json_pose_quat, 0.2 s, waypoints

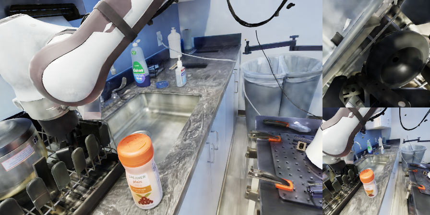R 655 275 226, 10 -12 -99, -61 78 -16, 83. Camera 267 524 542, 39 -80 -46, -92 -36 -15
{"arm": {"position": [0.655, 0.275, 0.226], "rotation": [0.026, -0.327, 0.942, -0.075], "gripper": 0.083}}

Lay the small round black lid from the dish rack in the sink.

{"arm": {"position": [0.654, 0.277, 0.227], "rotation": [0.025, -0.327, 0.942, -0.075], "gripper": 0.043}}
